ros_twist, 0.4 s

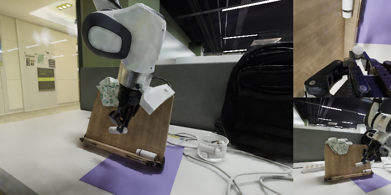R 463 -45 141, 24 40 -88, -97 7 -23, 20. Camera 85 -328 298, 88 45 -12, 46 -89 2

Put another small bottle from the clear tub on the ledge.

twist: {linear: {x: 0.019, y: 0.005, z: -0.076}, angular: {x: 0.00, y: 0.00, z: 0.00}}
gripper: {position: 0.000}
